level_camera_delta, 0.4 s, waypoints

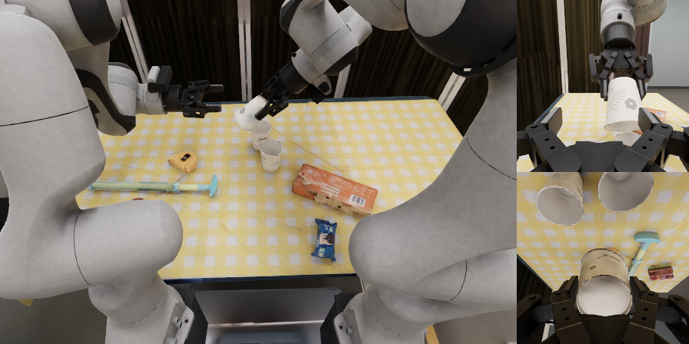R 1 529 687, -69 73 -2, 2 0 -100, 57. L -112 524 726, 100 0 2, 2 0 -100, 85. Camera 739, -1 76 65, 100 1 0

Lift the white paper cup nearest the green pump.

R503498504499500536500 L500500500500499500501
